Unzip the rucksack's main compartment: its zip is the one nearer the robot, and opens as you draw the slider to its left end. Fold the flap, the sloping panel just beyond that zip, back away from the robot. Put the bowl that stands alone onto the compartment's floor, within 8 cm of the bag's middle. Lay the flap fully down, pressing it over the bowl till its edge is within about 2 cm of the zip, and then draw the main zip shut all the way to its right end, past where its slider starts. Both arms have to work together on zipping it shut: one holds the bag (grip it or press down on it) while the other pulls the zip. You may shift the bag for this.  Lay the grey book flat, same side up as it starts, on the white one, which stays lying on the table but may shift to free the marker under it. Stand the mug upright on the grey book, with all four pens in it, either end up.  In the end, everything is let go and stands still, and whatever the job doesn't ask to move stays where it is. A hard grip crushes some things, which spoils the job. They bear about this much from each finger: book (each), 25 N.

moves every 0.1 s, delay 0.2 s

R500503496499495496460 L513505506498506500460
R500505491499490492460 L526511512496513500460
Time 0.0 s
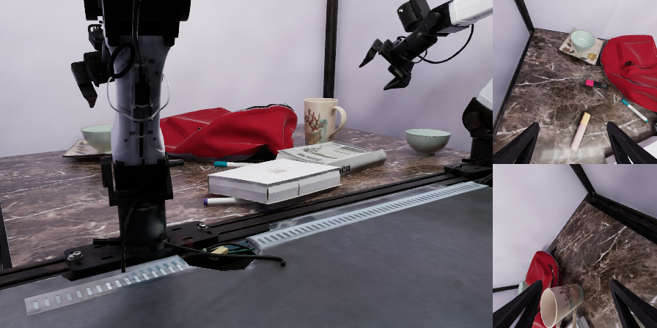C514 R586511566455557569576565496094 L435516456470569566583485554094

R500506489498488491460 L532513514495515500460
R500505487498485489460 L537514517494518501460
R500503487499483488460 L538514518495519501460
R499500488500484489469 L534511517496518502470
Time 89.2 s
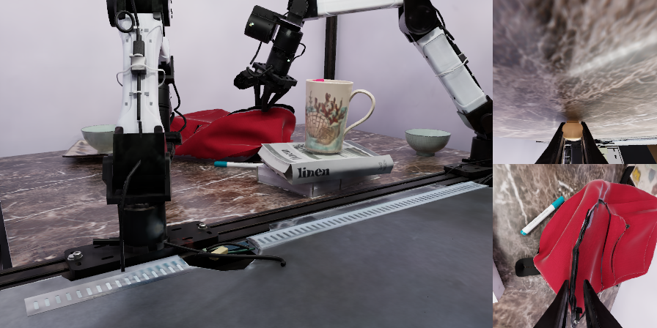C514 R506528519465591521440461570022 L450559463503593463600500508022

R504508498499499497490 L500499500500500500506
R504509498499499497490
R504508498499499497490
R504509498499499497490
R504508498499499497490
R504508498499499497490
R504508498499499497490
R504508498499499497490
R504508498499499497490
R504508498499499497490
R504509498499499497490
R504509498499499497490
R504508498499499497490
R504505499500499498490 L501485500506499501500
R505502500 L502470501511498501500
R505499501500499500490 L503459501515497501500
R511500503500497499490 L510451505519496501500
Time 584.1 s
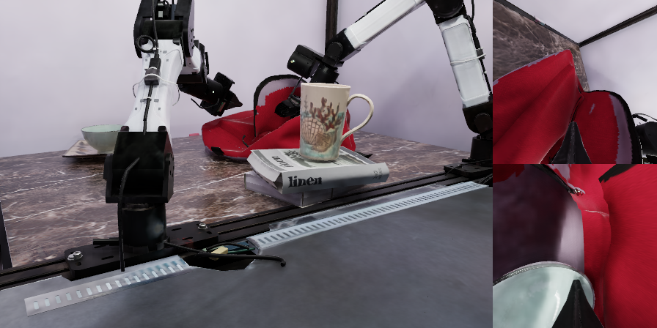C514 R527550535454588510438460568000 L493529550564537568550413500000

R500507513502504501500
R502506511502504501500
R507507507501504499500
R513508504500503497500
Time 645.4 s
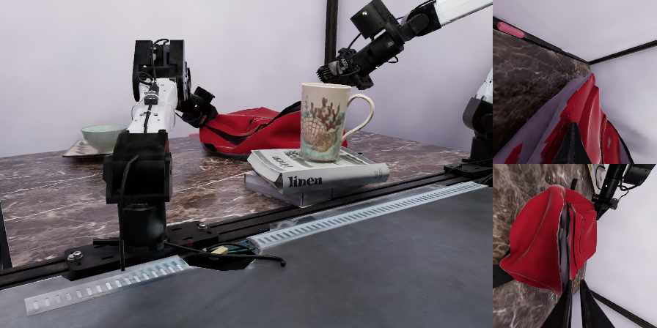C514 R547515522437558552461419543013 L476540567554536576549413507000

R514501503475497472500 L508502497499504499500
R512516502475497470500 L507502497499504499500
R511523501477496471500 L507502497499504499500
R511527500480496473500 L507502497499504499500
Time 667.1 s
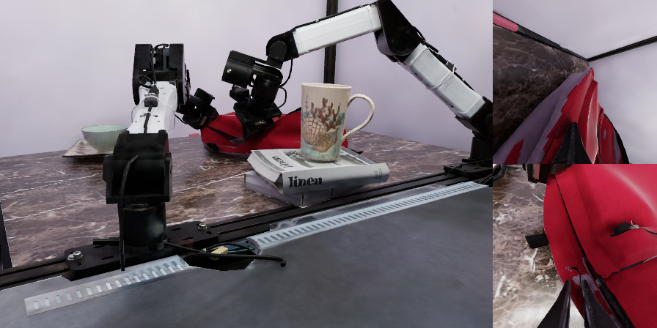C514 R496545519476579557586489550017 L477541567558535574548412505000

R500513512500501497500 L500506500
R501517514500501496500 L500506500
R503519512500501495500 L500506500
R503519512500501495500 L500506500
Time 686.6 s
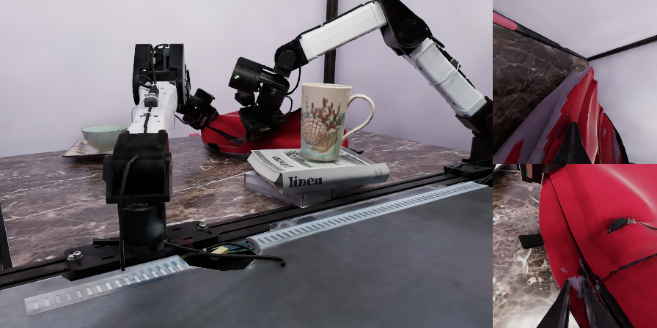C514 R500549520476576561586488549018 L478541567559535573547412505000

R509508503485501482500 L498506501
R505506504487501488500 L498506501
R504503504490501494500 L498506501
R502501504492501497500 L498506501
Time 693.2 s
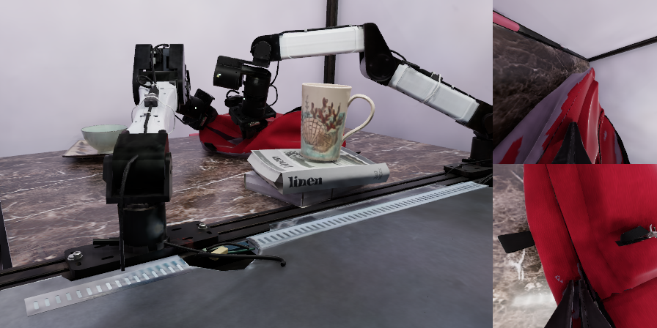C514 R496551523487587548585484551009 L477541567557536574548412505000

R493479505511502515500 L502504499
R500476500506503512500 L502504499
R504477498503503508500 L502504499
R507478497502503506500 L502504499
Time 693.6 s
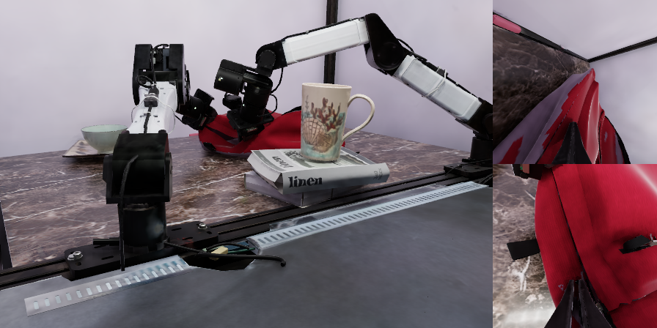C514 R494551525480579558584484551009 L477541567557536574548413505000

R510477496500503504500 L502504499
R512477494499503503500 L502504499
R511476493498503503500 L502504499
R510475493497503503500 L502504499
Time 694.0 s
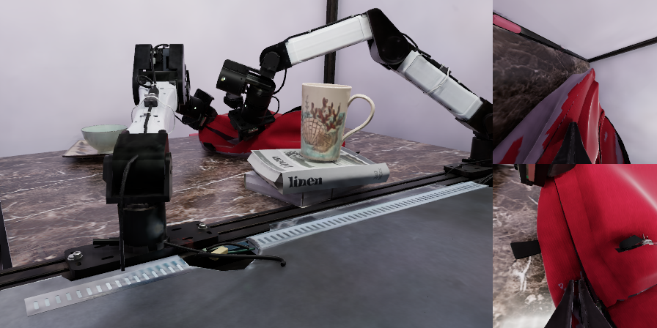C514 R494550525478577560584484551009 L477541567557536574548413505000

R509473492497503503500 L502504499
R508471491497503503500 L502504499
R508472491497503504500 L502504499
R507472492497503504500 L502504499
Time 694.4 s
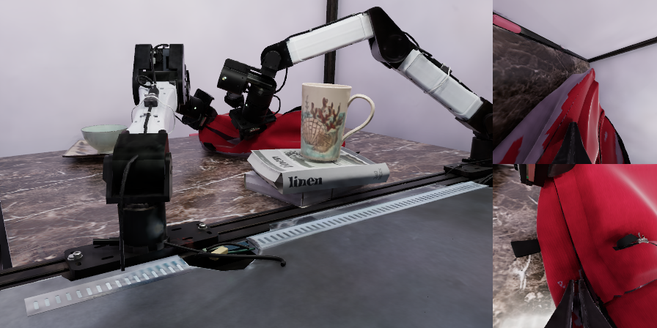C514 R495550525479577560584483551009 L477541567557536574548413505000

R507473492497503504500 L502504499
R506473492497503504500 L502504499
R506473492497503504500 L502504499
R506473492497503504500 L502504499
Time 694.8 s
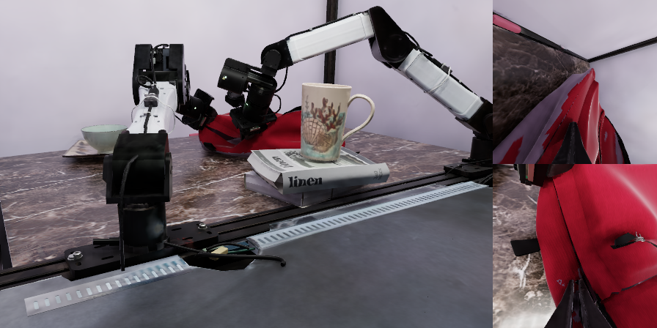C514 R495550524479577561584483551009 L477541567557536574548413505000

R504475493497502504500 L502503499
R500478495498501505500 L502504499
R495483498498501506500 L502504499
R492486499499500507500 L502504499
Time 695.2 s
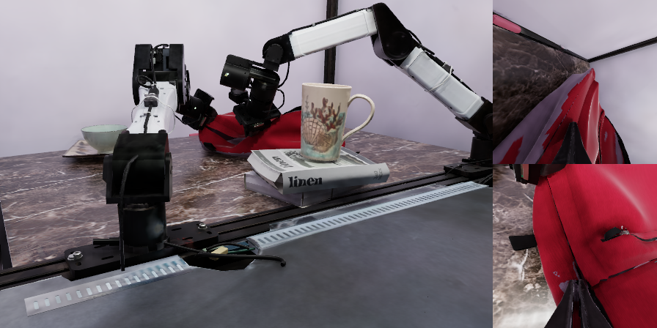C514 R499546523483578560585481549009 L477541567557536574548413505000

R489489500499500507500 L502504499
R489491500500500507500 L503504499
R489492501500500507500 L503504498
R489493501501500507500 L504504498
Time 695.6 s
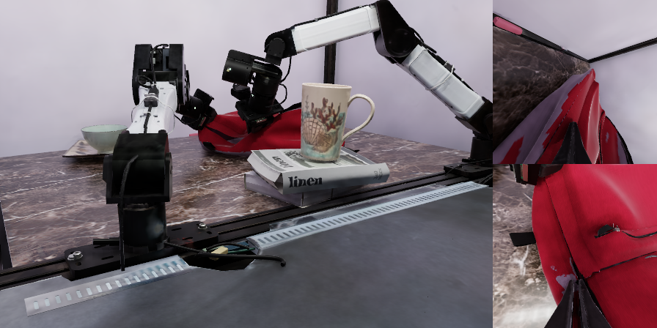C514 R499545522482579559585482549009 L476541567556536575548413505000

R490494501501500506500 L504504498
R493497501501500504500 L504504498
R497503501 L504504498
R502510502 L504504498
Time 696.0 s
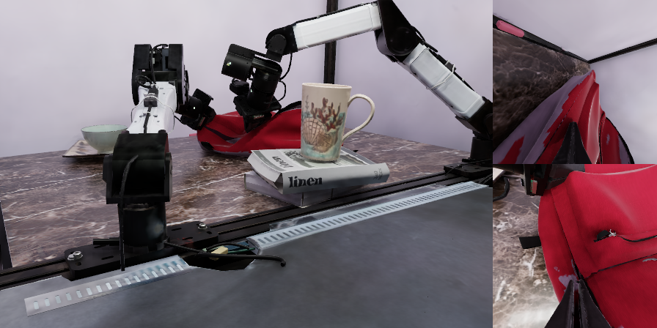C514 R496541522476577559586489550007 L476541568556536575549413505000

R505516501500500495507 L504504498
R507517501500500494500 L504504498
R508517500499500493500 L504504498
R507517500499500494500 L504504498
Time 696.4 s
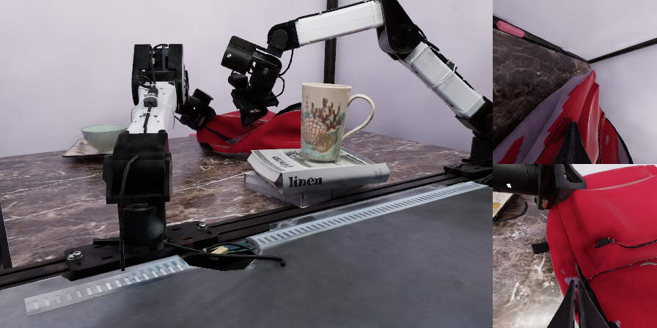C514 R495539522473576560587492549006 L476541568556536575549413505000

R507517500499500494500 L504504498
R507517500499500494500 L505504498
R507516498500497492500 L505504498
R508515495500494490500 L505504498
R508514494500493489500 L504504498
R509514492500492489500 L504504498
R509513491500492489500 L504504498
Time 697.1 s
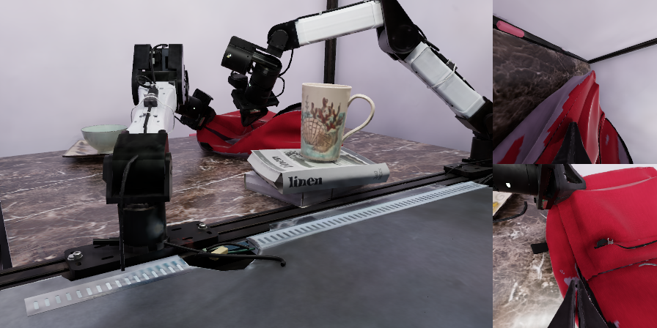C514 R495539523473575560586490551005 L476541568556536575549413505000

R510513489500492489500 L504504498
R511514488500492489507 L504504498
R512514486500492489500 L504504498
R512514484499491489500 L504504498
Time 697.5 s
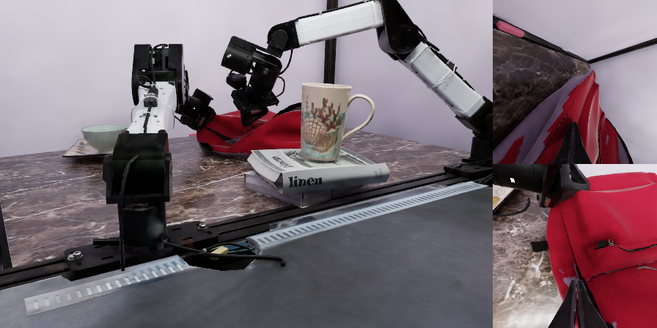C514 R495539523474575560583486554004 L476541568556536575549413505000

R513513482498491489500 L504504498
R515514481498491488500 L504504498
R517515479497491488500 L504504498
R518515478497491487500 L504504498
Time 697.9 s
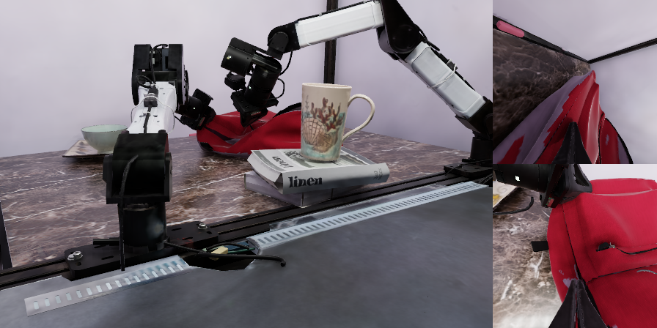C514 R494539523472573562581483556004 L476541568556536575549413505000

R519516477496490486500 L504504498
R518515477496491487500 L504504498
R519515477495492487500 L504504498
R519515478495493487500 L504504498
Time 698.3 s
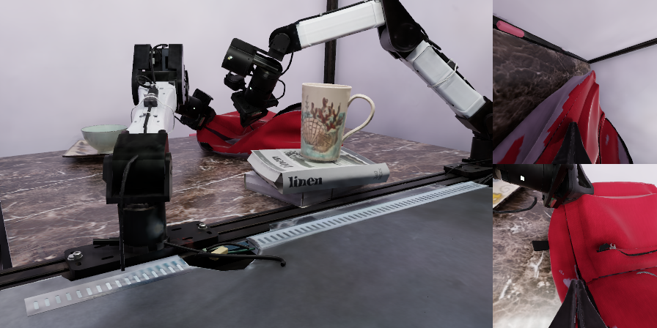C514 R494539522471573562580482557004 L476541568556536575549413505000

R519515478495493487500 L504504498
R519515478495493487500 L504504498
R519515478495493487500 L504504498
R518516479495493488500 L504504498
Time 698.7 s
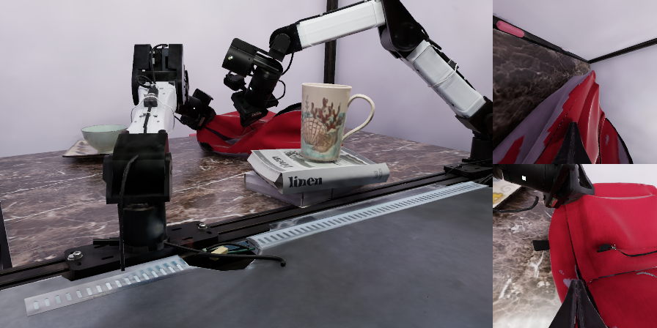C514 R494539522471572562580482558004 L476541568556536575549413505000

R517516481495494488500 L504504498
R515518482495495489500 L504504498
R513519483494496490500 L504504498
R512519483494497490500 L504504498
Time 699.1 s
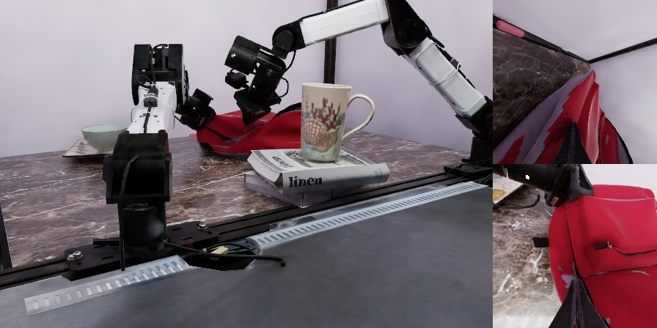C514 R496538522471572563578480560004 L476541568556536575549413505000

R512519484494497490500 L504504498
R512519484494497490500 L504504498
R512519484494497490500 L504504498
R512519484494497490500 L504504498
R512519484494497490500 L504504498
R512519484494497490500 L504504498
R512519484494497491500 L504504498
R512519484494497491500 L504504498
R512519484494497491500 L503504498
R500500500500500500500 L503504498
L503504498
L504504498
L504504498
R500501499500500500522 L504504498
R500501499500500500522 L504504498
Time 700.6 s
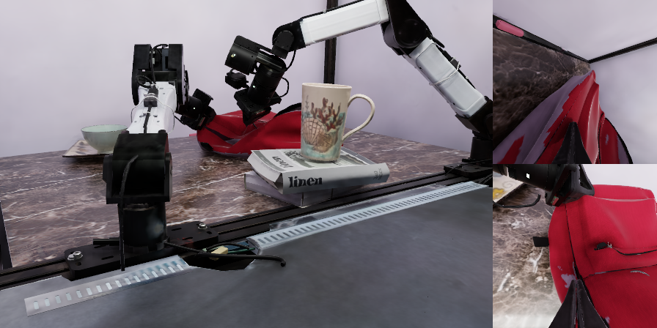C514 R496538521471573563577479560004 L476541567556536575549413505000

R499501500499500500515 L504504498
R495496508499501503500 L504504498
R494495514499502504500 L503504498
R494495515500502504500 L503504498
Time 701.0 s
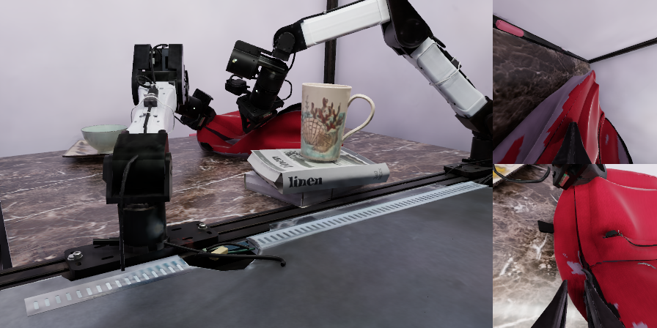C514 R498541515473577558573477564025 L476541567556536575549413505000

R493496515499502504500 L503504498
R493497515499502503500 L504504498
R493498515498502503500 L504504498
R493497515499502503500 L504504498
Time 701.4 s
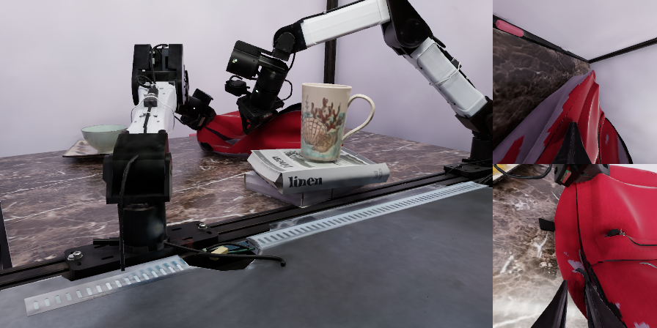C514 R498542515473578556572478565025 L476541567556536575549413505000

R492496515500503504500 L503504498
R491494516501503505500 L503504498
R490494517501503505500 L503504498
R490494517502503505500 L504504498
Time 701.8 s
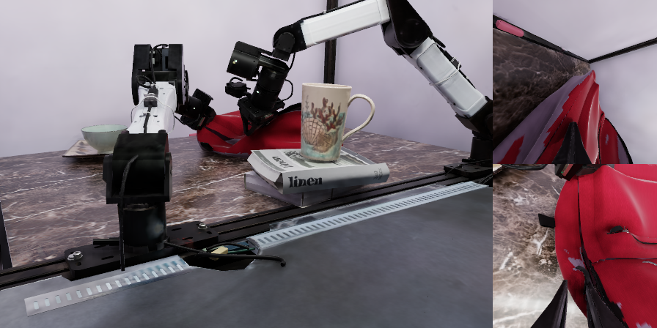C514 R499542515474579555572478566025 L476541567556536575549413505000

R490494514502503506500 L504504498
R491494513502503505500 L504504498
R494496510502502504500 L504504498
R496497506502501503500 L504504498
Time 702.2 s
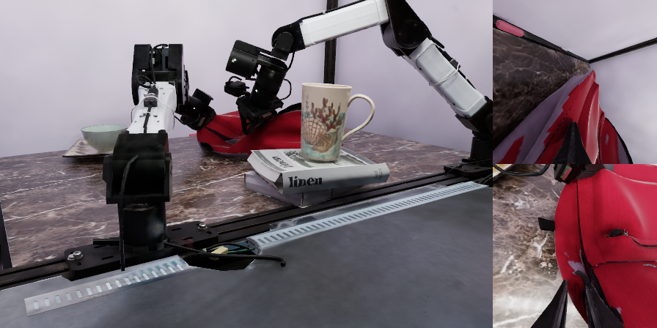C514 R497542517472579555573480565025 L476541567556536575549413505000

R498498503 L504504498
L503504498
R503500501 L504504498
R504501501 L503504498
